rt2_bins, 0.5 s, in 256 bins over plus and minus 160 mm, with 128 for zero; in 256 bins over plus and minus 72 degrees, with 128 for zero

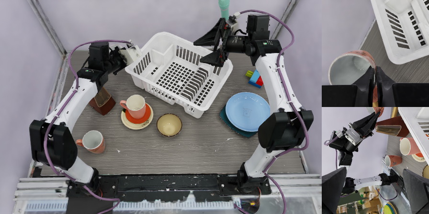R 397 -125 353, 39 87 -29, 3 -33 -94, 89. L 468 179 245, 79 -41 -45, -61 -49 -62, 5. Camera -166 8 944, 50 2 -87, -1 -100 -2

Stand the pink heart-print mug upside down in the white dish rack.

0 128 128 128 129 128 128 0 90 78 137 151 86 67 255
